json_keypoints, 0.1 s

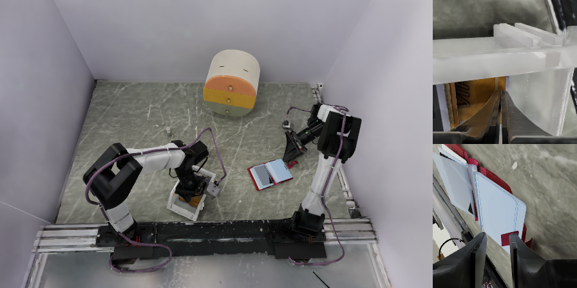R 292 -309 34, -27 74 -61, 21 -58 -79, 24. L 123 88 27, -44 -29 -85, -87 39 31, 0. Camera -175 35 938, 51 -5 -86, -3 -100 4
{"right": {"points": [323.8, -397.9, 107.9, 287.2, -296.0, 51.6, 296.2, -321.3, 17.0]}, "left": {"points": [175.4, 122.6, 129.0, 114.4, 92.0, 29.8, 131.7, 84.2, 23.6]}}

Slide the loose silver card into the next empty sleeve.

{"right": {"points": [323.8, -397.9, 107.8, 287.1, -295.9, 51.8, 296.3, -321.5, 16.7]}, "left": {"points": [169.4, 124.4, 135.3, 114.0, 91.8, 33.5, 131.6, 83.8, 28.4]}}
